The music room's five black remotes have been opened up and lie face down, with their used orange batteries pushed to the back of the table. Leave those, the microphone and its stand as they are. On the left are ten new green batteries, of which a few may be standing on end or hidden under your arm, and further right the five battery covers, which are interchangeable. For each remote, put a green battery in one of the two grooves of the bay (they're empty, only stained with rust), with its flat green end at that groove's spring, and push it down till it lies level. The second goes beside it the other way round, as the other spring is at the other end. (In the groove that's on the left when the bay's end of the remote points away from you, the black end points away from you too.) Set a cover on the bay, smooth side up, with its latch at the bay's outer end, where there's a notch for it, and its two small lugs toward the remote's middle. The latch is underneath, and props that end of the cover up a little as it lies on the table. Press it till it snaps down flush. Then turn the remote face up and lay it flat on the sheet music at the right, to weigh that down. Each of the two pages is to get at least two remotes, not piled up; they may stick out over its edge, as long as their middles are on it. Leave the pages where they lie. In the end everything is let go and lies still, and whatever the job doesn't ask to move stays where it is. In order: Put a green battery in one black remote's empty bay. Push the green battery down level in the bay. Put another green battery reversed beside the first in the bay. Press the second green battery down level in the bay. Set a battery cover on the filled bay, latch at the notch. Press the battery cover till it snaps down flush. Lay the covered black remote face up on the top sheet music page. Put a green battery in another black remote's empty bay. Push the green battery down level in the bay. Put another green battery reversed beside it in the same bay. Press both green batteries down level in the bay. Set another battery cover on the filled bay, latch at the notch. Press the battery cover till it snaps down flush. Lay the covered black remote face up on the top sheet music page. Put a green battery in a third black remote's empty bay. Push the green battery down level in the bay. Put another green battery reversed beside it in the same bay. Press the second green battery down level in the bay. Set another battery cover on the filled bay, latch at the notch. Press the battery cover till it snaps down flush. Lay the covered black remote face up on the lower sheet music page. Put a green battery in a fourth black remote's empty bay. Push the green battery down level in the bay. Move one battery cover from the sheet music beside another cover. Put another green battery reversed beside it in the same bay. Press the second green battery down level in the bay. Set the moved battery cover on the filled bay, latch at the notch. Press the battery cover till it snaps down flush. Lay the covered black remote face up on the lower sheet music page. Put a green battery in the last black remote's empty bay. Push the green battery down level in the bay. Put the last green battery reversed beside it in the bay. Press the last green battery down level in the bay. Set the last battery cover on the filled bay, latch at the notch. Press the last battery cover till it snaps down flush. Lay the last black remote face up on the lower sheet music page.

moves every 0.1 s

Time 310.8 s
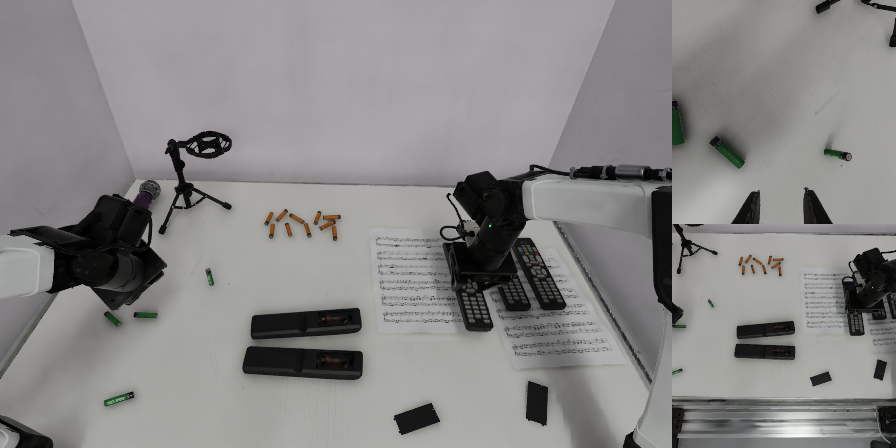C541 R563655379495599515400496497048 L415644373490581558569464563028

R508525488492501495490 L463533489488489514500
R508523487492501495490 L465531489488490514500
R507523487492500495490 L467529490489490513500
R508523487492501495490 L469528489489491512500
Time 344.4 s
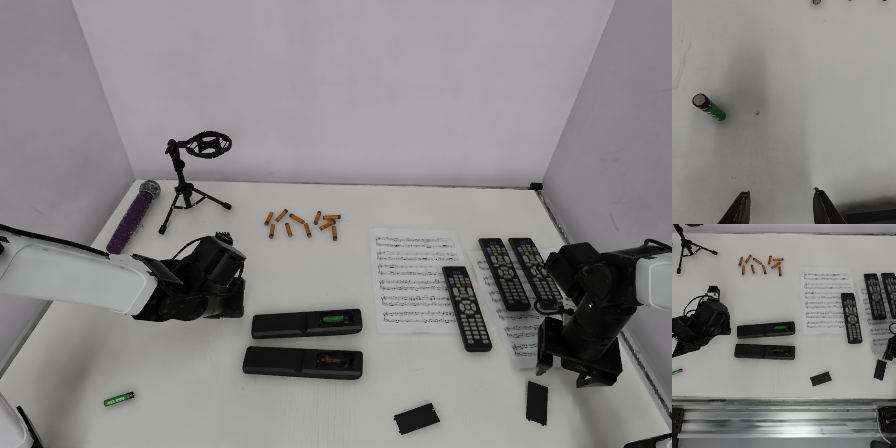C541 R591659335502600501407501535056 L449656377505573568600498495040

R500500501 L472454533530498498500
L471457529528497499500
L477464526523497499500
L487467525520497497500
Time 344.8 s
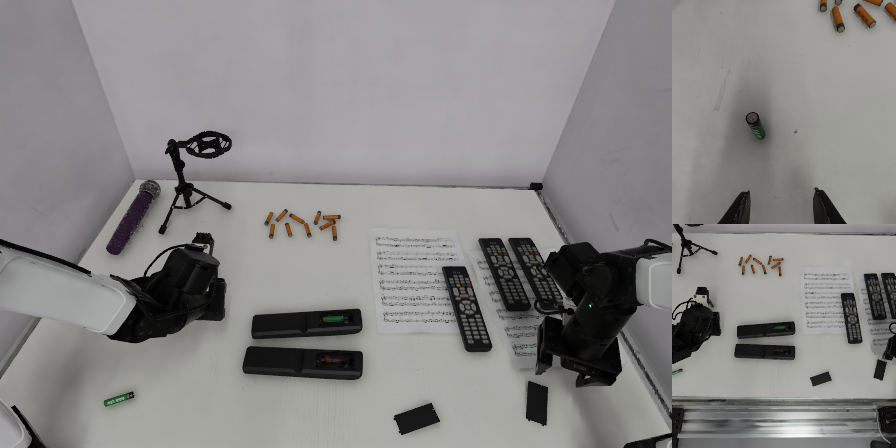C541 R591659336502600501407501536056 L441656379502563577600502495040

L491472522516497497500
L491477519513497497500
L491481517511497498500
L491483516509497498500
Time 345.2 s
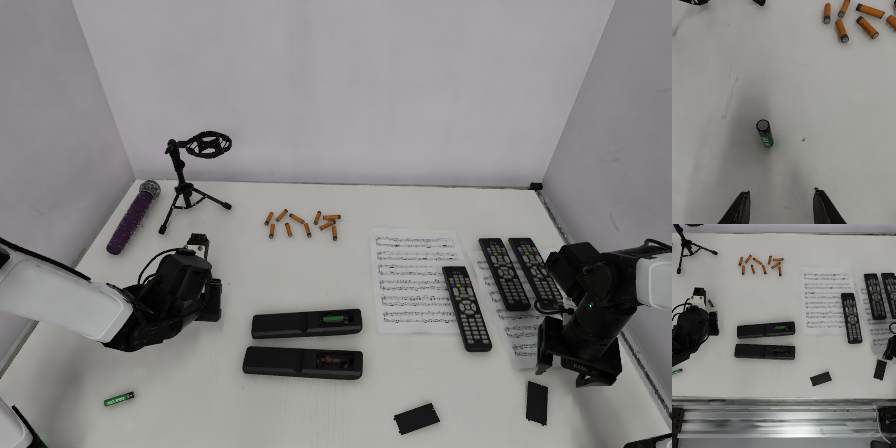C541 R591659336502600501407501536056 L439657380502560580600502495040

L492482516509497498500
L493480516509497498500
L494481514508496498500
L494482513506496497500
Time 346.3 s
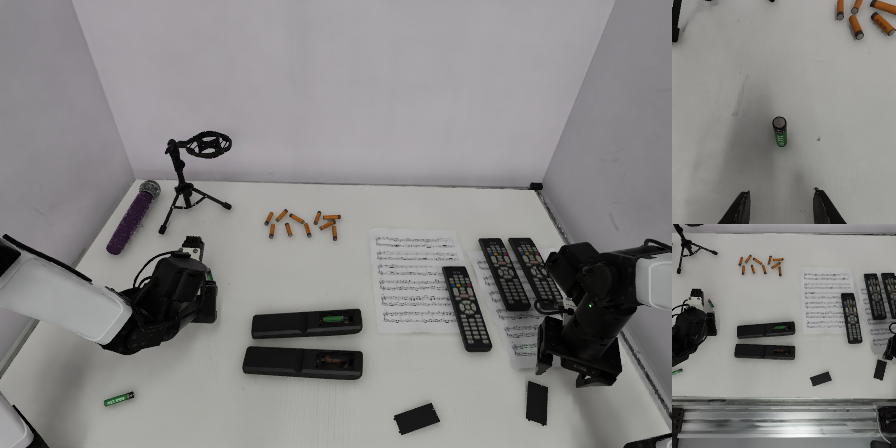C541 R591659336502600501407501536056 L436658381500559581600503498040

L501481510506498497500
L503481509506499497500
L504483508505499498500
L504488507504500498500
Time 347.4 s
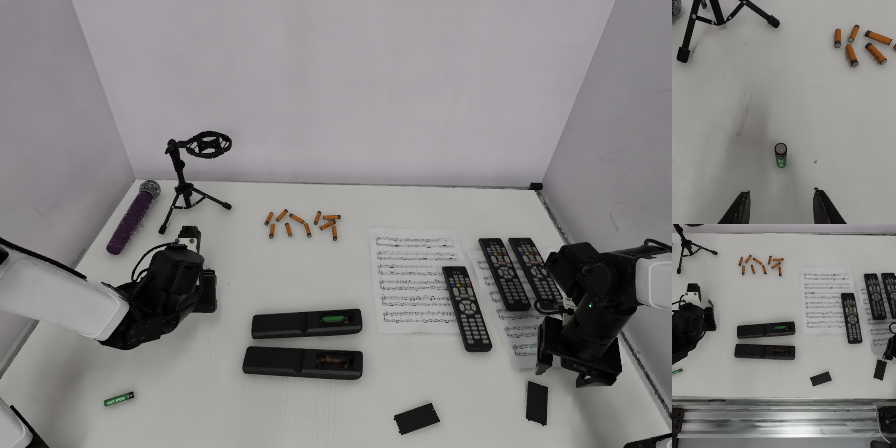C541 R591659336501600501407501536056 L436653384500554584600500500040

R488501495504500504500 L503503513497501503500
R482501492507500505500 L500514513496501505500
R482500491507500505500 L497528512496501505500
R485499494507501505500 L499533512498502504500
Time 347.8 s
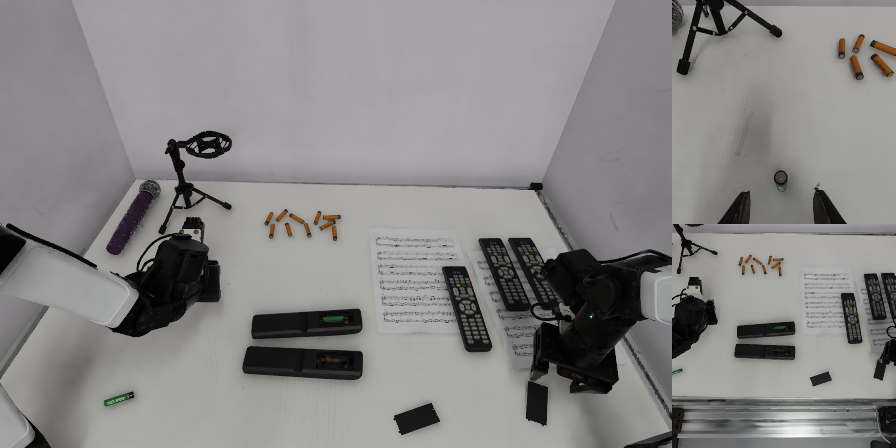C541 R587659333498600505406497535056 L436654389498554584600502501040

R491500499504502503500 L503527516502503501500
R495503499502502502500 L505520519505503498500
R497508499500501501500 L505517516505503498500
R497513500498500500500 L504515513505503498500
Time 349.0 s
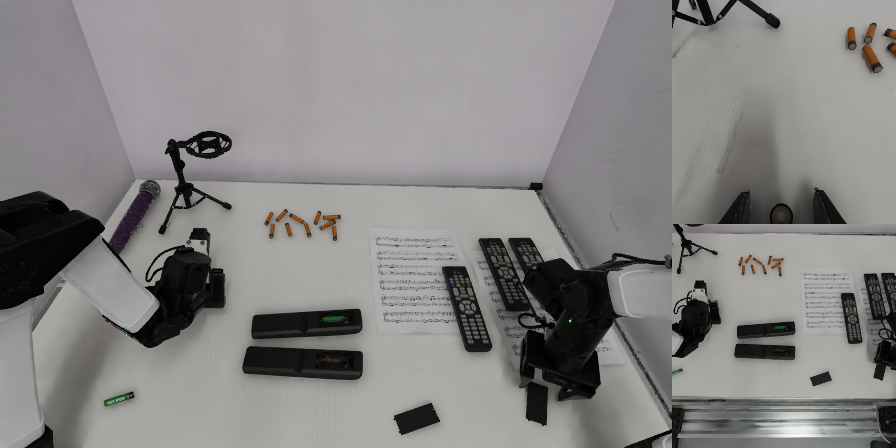C541 R586667334500600497407501537056 L436663395499550587600502500040

R498509497 L501503499
R498510497 L500502499
R499509496
R499508496499499500500
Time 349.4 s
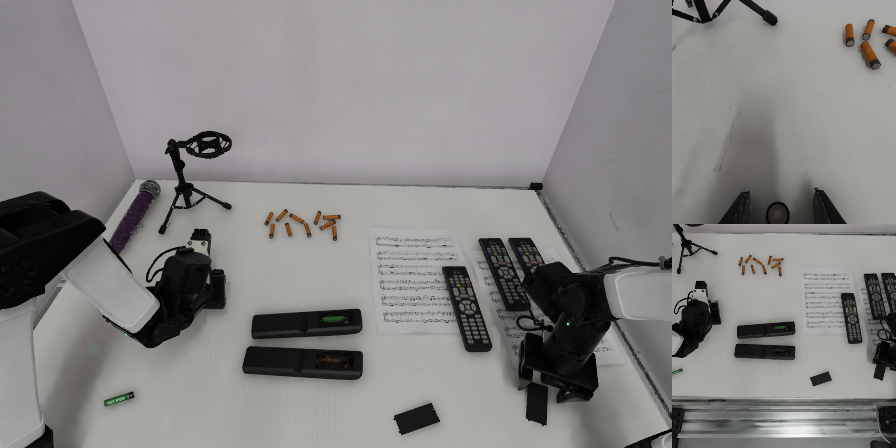C541 R586669334500600497407501537056 L436664395500550586600502499040

R499506496
R499506496
R499506496
R499506496
R499506496
R499506496
R499506496
R499506496
R499506496
R499506496
R499506496
R499506496
R499506496
R499506496
R499506496
R499506496499499500469 L500500500500499500468
R499506496499499500469 L500500500500499500468
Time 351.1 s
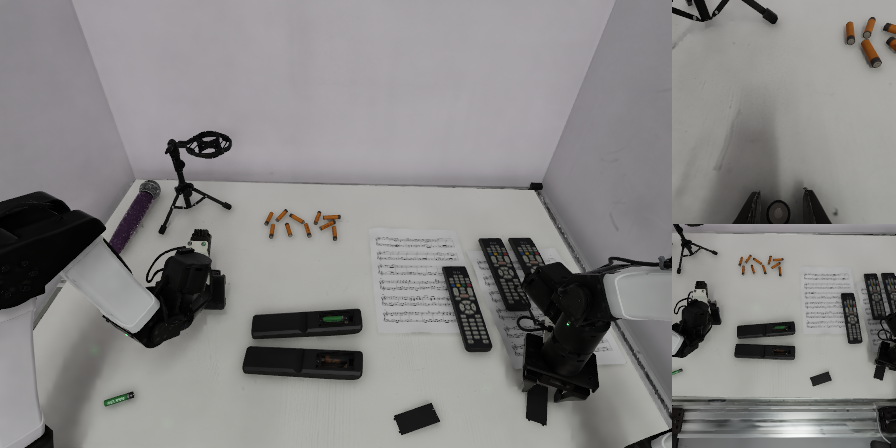C541 R586669334500600497407501537038 L436664394500551586600502499019

R498506496499499501480 L500500500500499500480
R498506496499499501495
R498505496499500501495
R498505496499500500495
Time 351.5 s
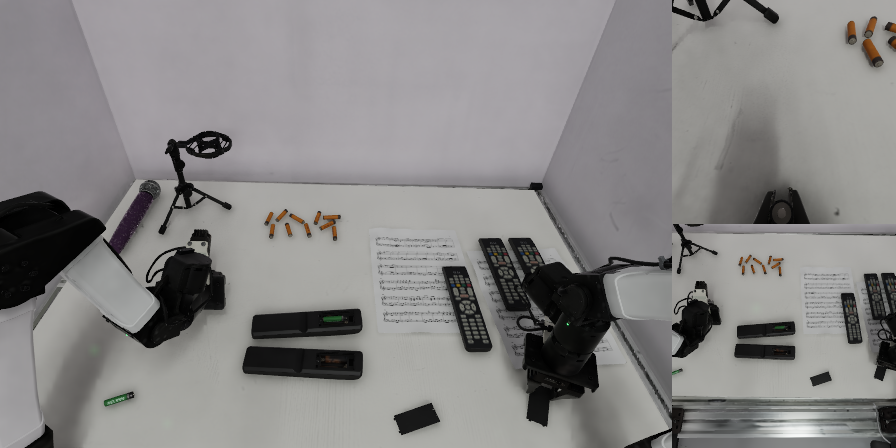C541 R586669334500600497407501537031 L436664394499551586600502499010

R496498501504499502505 L501489502502500499500
R495491505508499503500 L502479503504500497500
R493477513516499506500 L502468502503500498500
R491464520523499508500 L502458501502500498500
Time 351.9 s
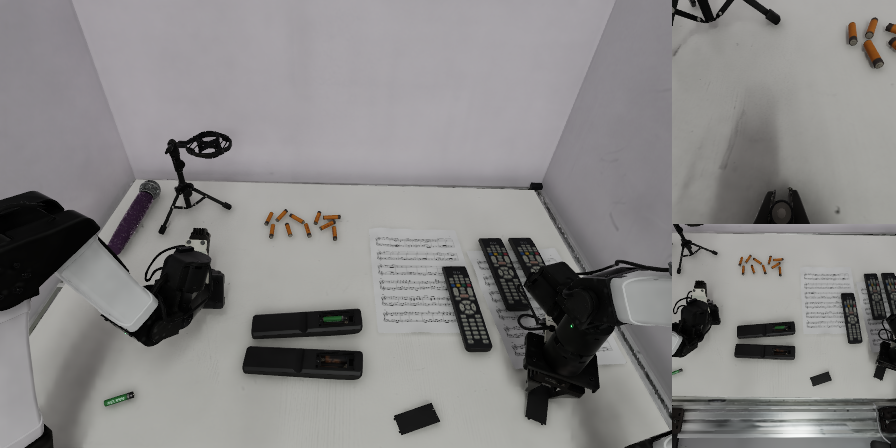C541 R585667335497600504407496536031 L435662394499551586600503499010

R492453521522500507500 L502457501501498497500
R494450517517501505500 L502464500498496497500
R496457510509502503500 L500479497495495498500
R489458506501506501500 L498492494489492498500
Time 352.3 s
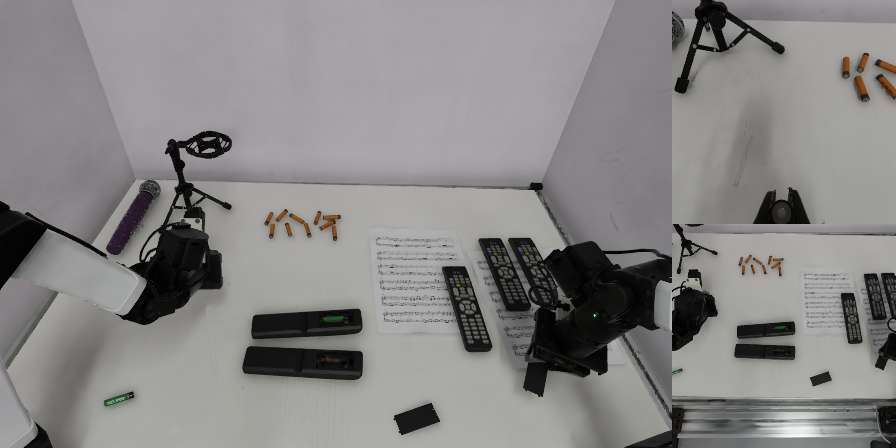C541 R583654341491597522408484535031 L435652395497552585600501503010

R482459502496511500500 L499497492485489498500
R470468500493515499500 L501501491484488498500
R464480500492518499500 L502506489484488498500
R463490499492521497500 L499514486483489499500
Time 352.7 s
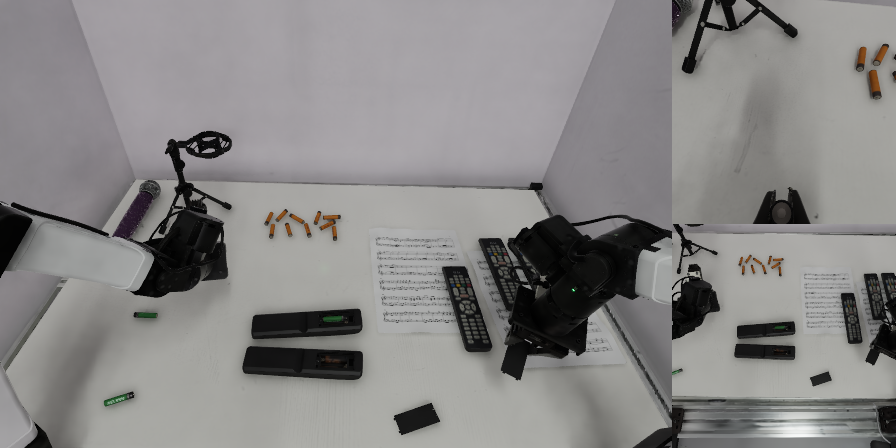C541 R571647342491598516410485542031 L436651395490563577599499514010

R477492500495519497500 L497516486485491500500
R475490504497518498500 L498514487486491500500
R472489506497518498500 L500509488487491499500
R463490507496517498500 L502504490488491498500
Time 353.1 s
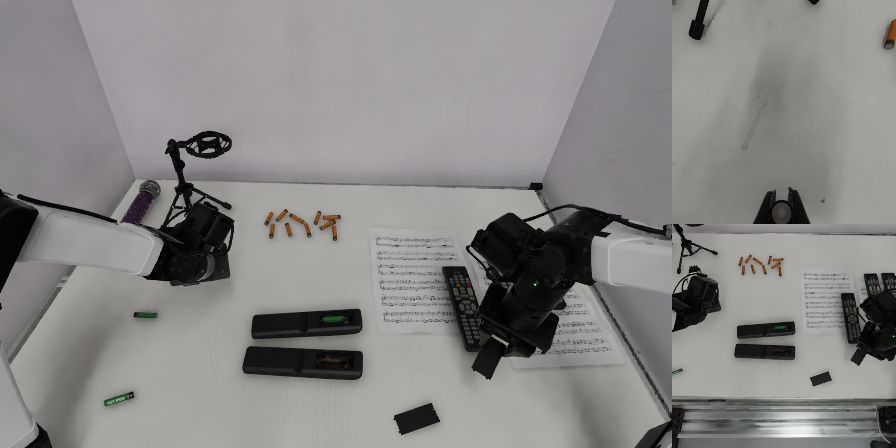C541 R560647342494599509417490554031 L435653394484572567597501523010

R469491505497513498500 L502503492490493498500
R471494504497514498500 L502505490489493498500
R470495504497515499500 L502507489488493498500
R461496505496514499500 L504506489487492497500
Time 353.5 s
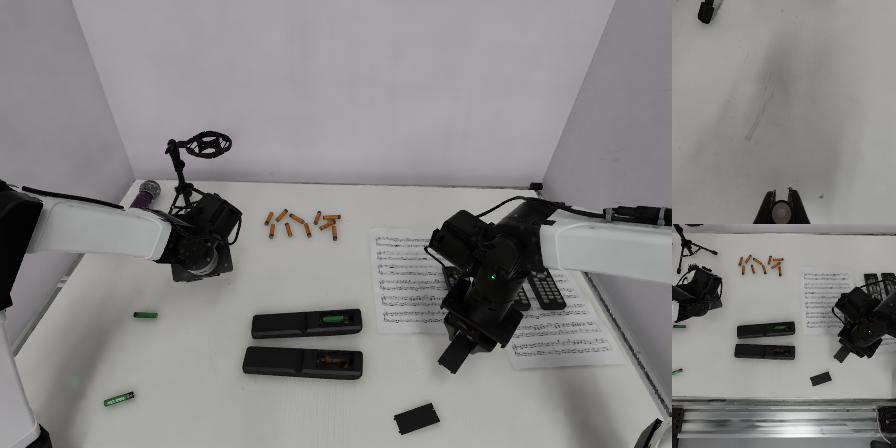C541 R549648343496600505423493563031 L436653393480577560595502530010

R467497504496512500500 L504505490489493497500
R469502503496511500500 L504505489488493496500
R469505503496510501500 L504505488487492496500
R463510504496509501500 L505505488486492495500
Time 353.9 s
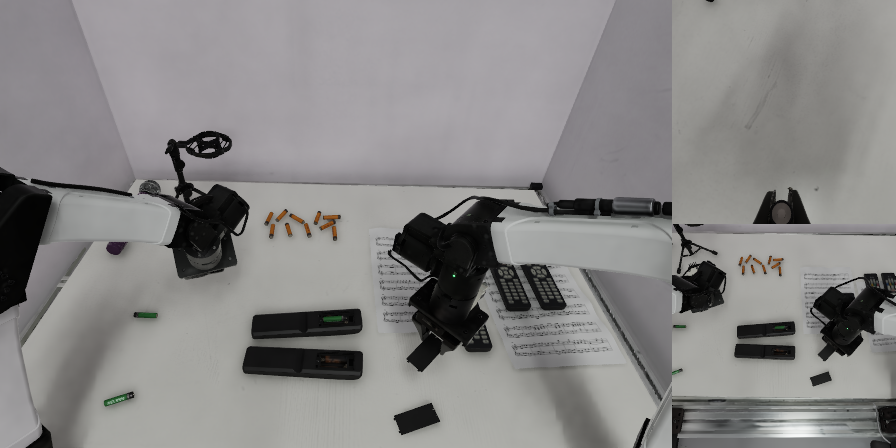C541 R539651345497600501428497570031 L437653393478583552593501537010

R468507503497507502500 L503504489488493496500
R478515502499504501500 L502505487486491495500
R487521502500501501500 L503505487484490494500
R492527502 L505504489482488492500
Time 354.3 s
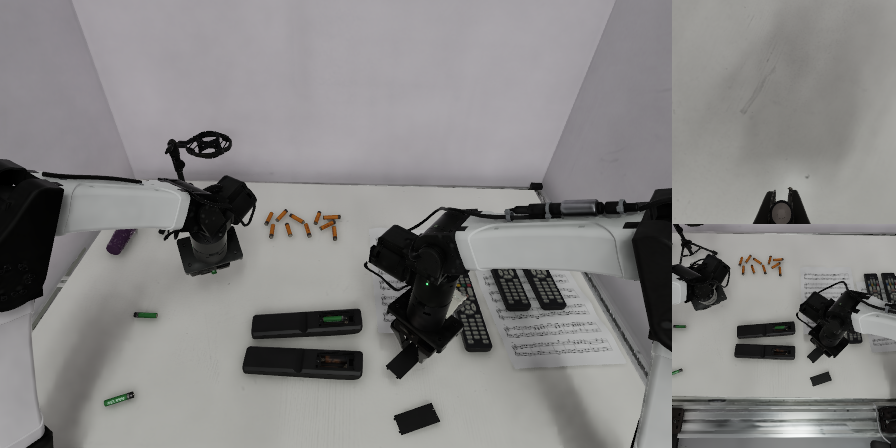C541 R532658345497600498430499572031 L439653392479588542590501543010

R496534500 L504504488481486491500
R500530498500499499500 L501505485480485491500
R500522498 L501506483479485490500
R499511499 L502505482479485489500
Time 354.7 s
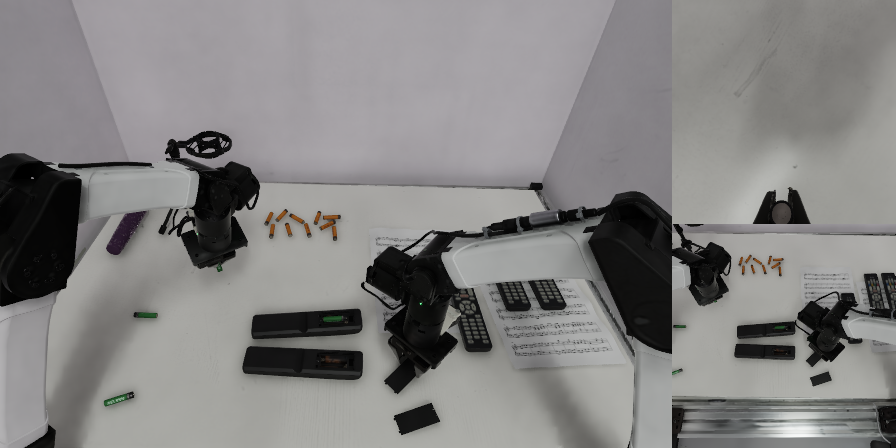C541 R533668344498600496430501572031 L441653393483595527584499555010

R499503499501499500500 L502504483479485488500
L503504483479484488500
R500498498 L504503483480485487500
R500498498 L505503482480485487500
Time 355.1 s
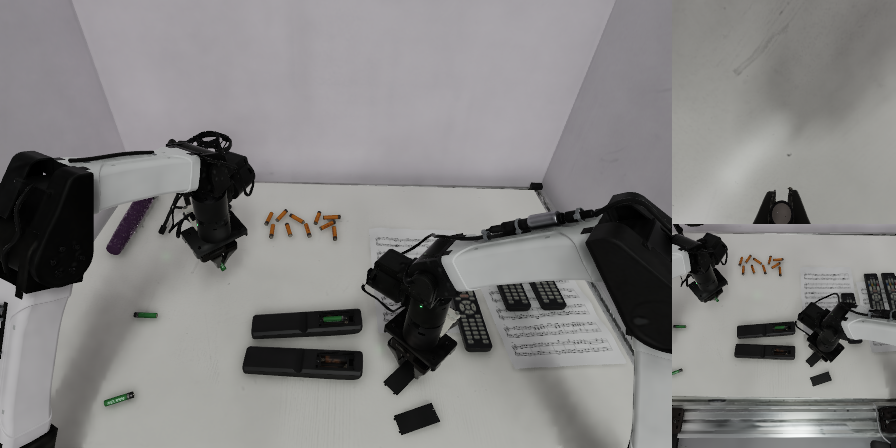C541 R533669344497600497430501572031 L442653393492599512575498566010

R500498498 L505502482480485486500
R500498499 L506501484481485485500
R500498499 L506501486482485485500
L506503487485487486500
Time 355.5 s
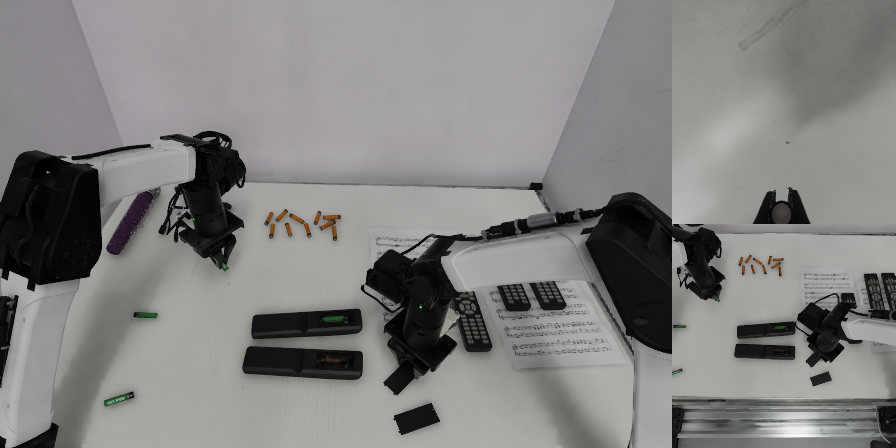C541 R533669344498600497430500571031 L443653393503600499566498575010

L506504489487489487500
L505512491491493491500
L504518493493496493500
L504524493495498496500
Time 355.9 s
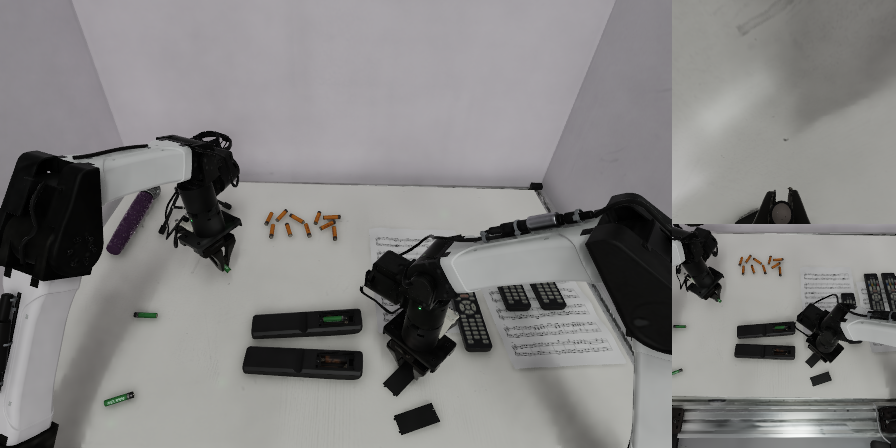C541 R532669344498600497429501571031 L444655393511599496561497579010

L502527492495499497500
R501498501 L500527490494499498500
R500498502 L500523490495499498500
R500498502 L500519490495499498500
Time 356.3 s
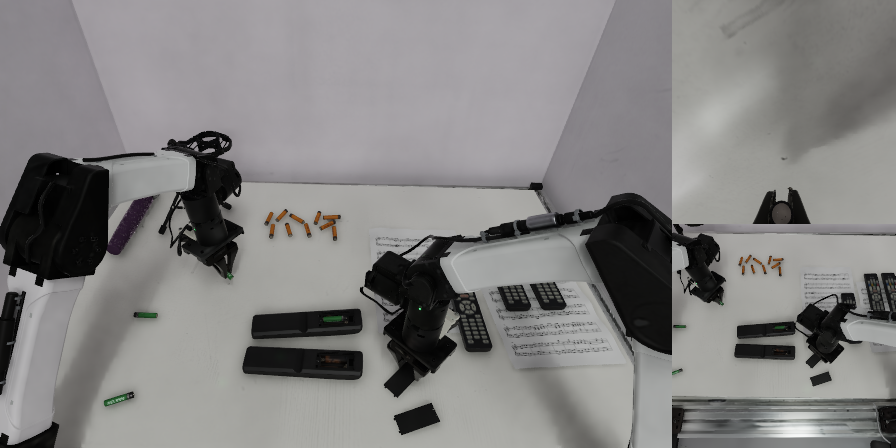C541 R533669343499600497429501571031 L444661393511599495561497579010

R499498502 L500517489495499498500
R499499502 L500517489495499498500
R499499502 L499518488494499498500
L499517487494499498500
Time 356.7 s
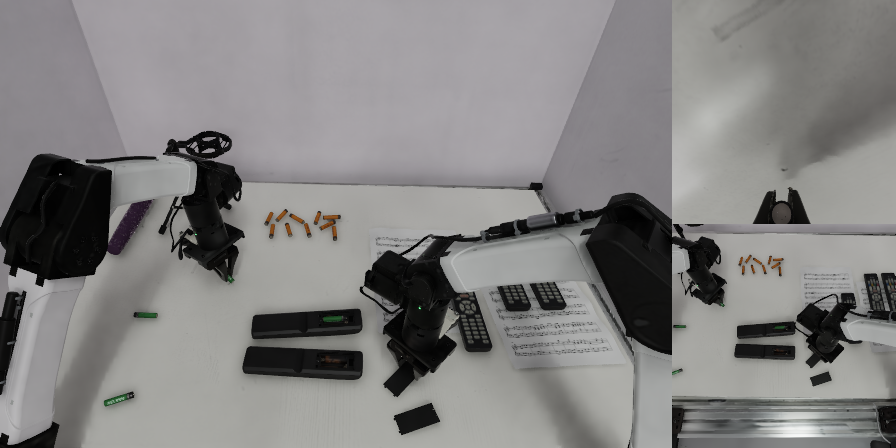C541 R532669344498600497429501571030 L444663393512599495561497579010

L499515487493499498500
L498512486493499499500
L499510487493499499500
L498509487494499499500
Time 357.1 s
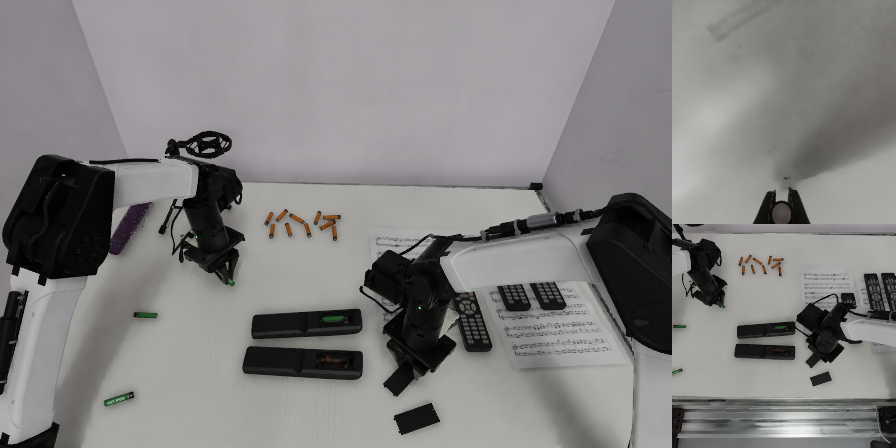C541 R532669344498600497429501571030 L444665392511599494561497579010

L499508487494499499500
L499507488494499498500
L499507488494499498500
L498507488495499499500
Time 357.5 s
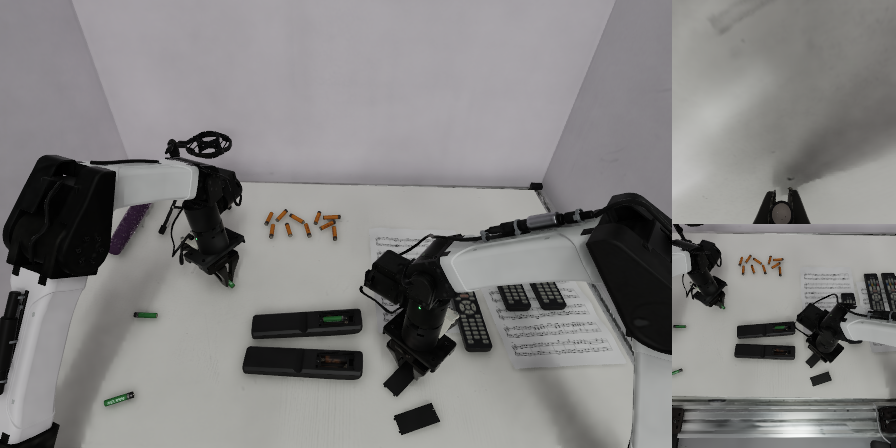C541 R532669344498600497429501571030 L444666391512599493561498580010

L498506491496499499500
L499503494497499500500
hold
hold
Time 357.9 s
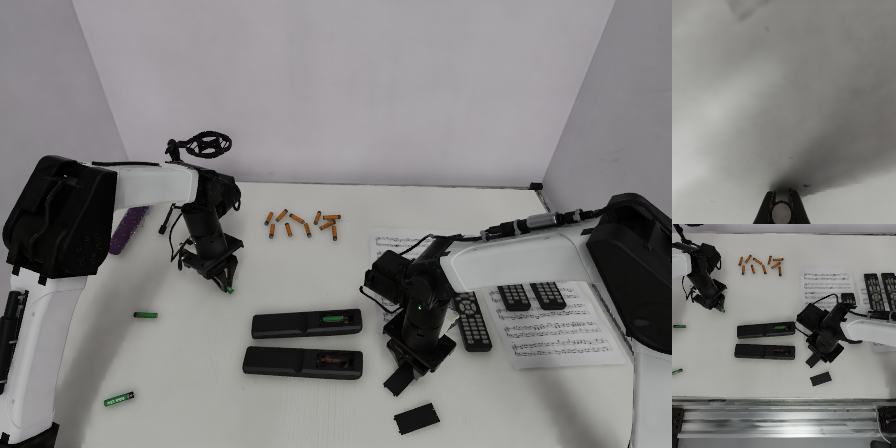C541 R532669344498600497429501571030 L444667389513599490560501580010

hold
hold
hold
hold
L500498502
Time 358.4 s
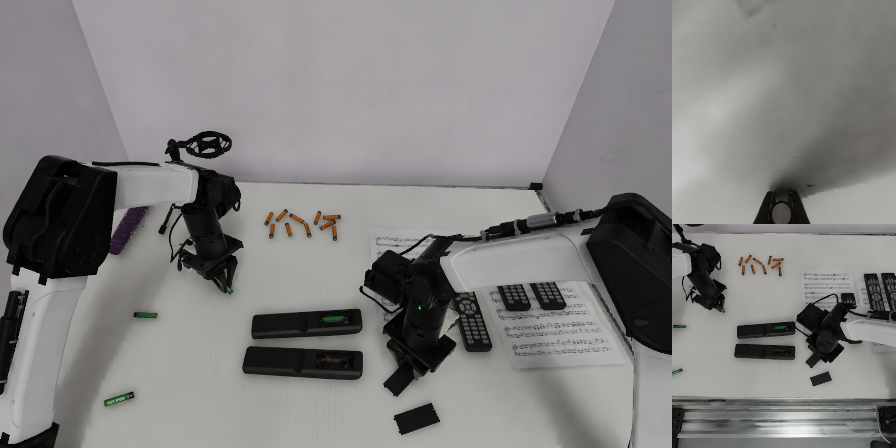C541 R532669344498600497429501571030 L444667389513599489560501580010

L500498502
L500498503
L500498503
L500498503501500500517
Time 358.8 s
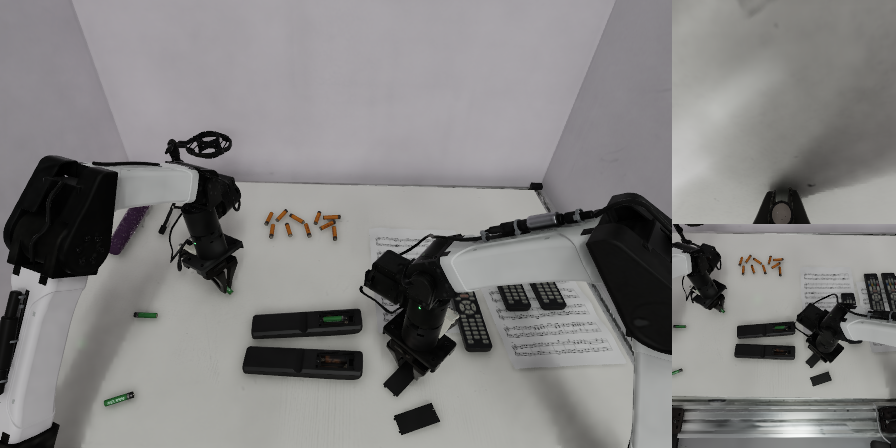C541 R532669344498600497429501571030 L444667389513599489560502580011

L500499502501500500517
L500499502501500500513
hold
hold
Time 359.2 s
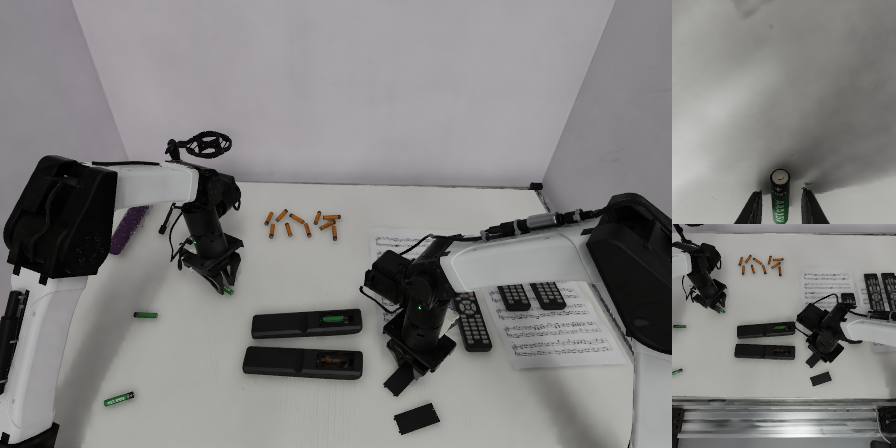C541 R532669344498600497429501571030 L444667389513599489560501580026

hold
R500500500500500500514
R500500500500500500514
R496487503502500502511 L501496502
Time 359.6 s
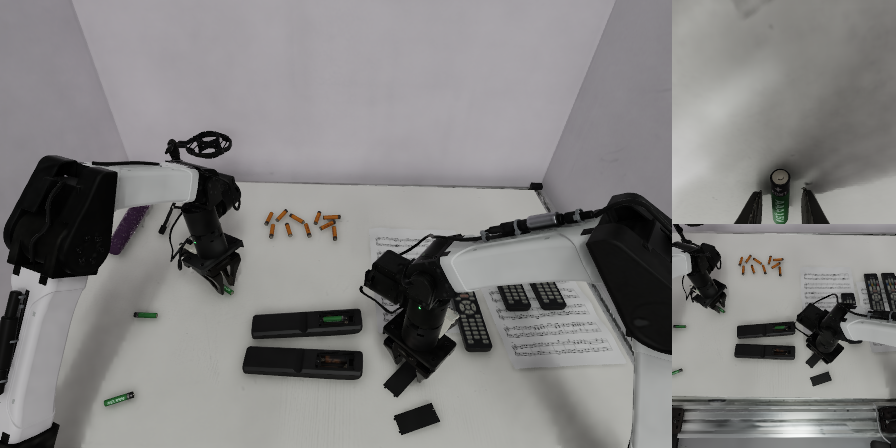C541 R532669344498600497429501571043 L444667389513599489560501580026

R492474506504500505500 L501493504502500499500
R494460505503500504500 L502476506504500498500
R499449501502500503500 L502461506505500498500
R507441499501497501500 L502453504505500498500
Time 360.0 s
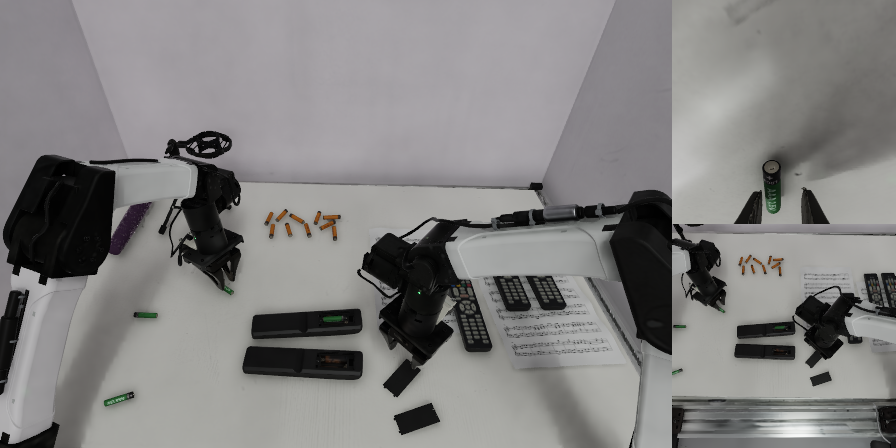C541 R529659346493600501429495571043 L444664391514599491559500580026

R514440496501495500500 L501449501504501499500
R523446499502489500500 L499452497503502499500
R530452503504486501500 L499457495502504499500
R531461505504485501500 L498464493501504500500
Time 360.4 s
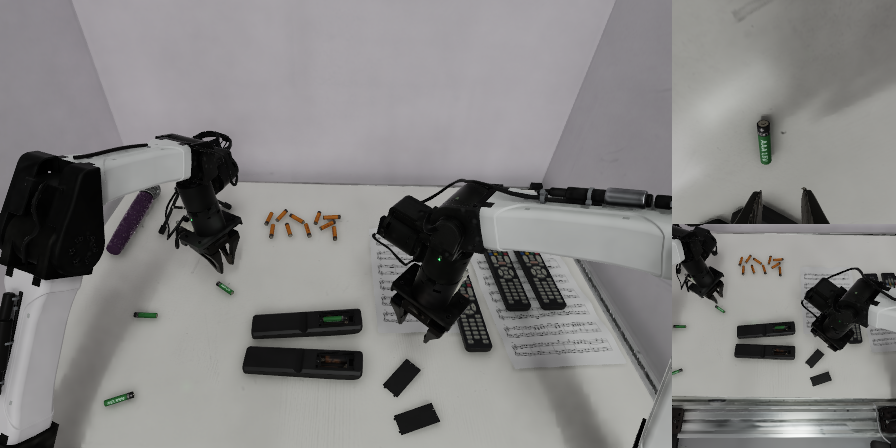C541 R533644348490599504425490565043 L445654392514599493560497580026

R535469509506481503500 L498480493500512501506
R537475512507476504500 L498493493499519501506
R539484516508473506500 L499497493499526501500
R541493516509472507500 L499499494499530502500
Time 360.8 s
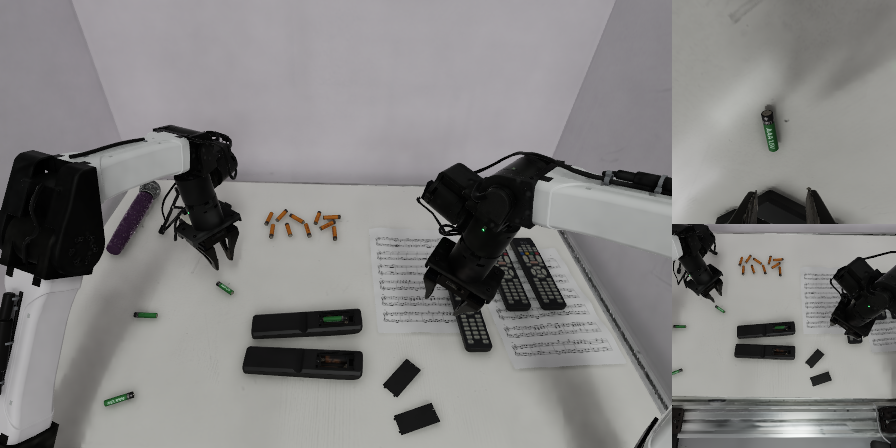C541 R544635354484598510416481551043 L445651391513599491570497571031

R538501514508470507500 L500501494499531502500
R533502516509469509500 L501502493499532502500
R530505518508469511500 L500502493499533502500
R529508518506470512500 L501501494500534502500
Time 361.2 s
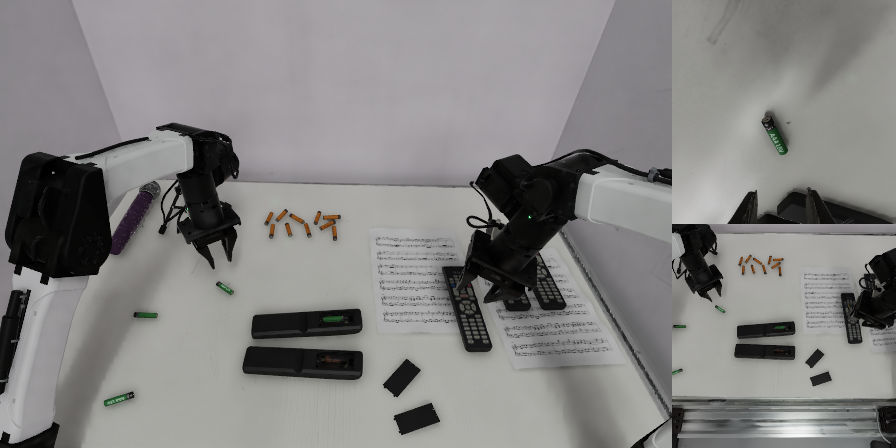C541 R558636361475596510409473531044 L443651392509599488586498551031

R528506519506471513500 L502501494500534502500
R527503521507471513500 L504501493500533502500
R526504520505473514500 L505501493500533502500
R527502521504474514500 L506501494500533502500
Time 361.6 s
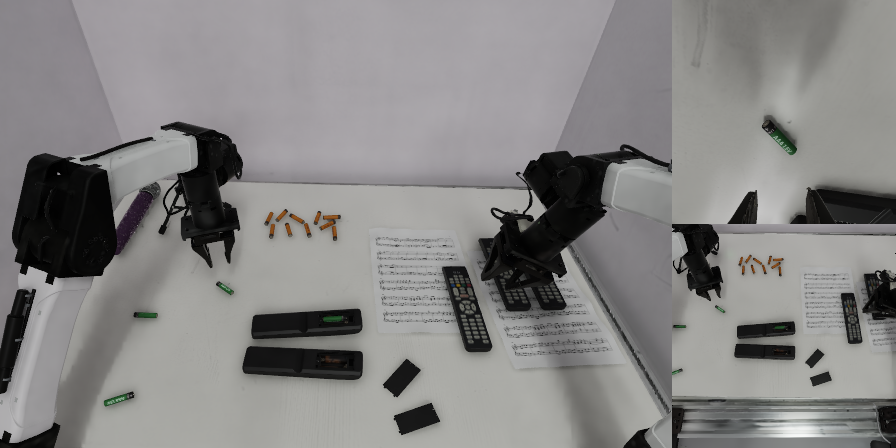C541 R570637368463593508408462511044 L443651391505599487597498526031

R523500517502479514500 L505501494500533502500
R520501512499484513500 L505501495500533502500
R510503503497491510500 L505502494500532502500
R502504498496496507500 L505501495500532502500
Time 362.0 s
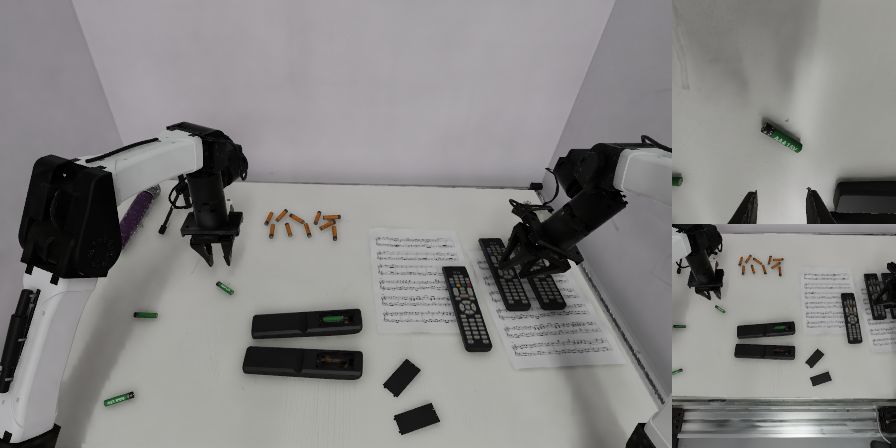C541 R578638374455589504411455501044 L443651391501599488600499500031

R496502494496498505500 L505502494500532502500
R495500495497498504500 L504503494499533502500
R495500495498498504500 L504504493499533502500
R495500497498498504500 L504504492498533502500
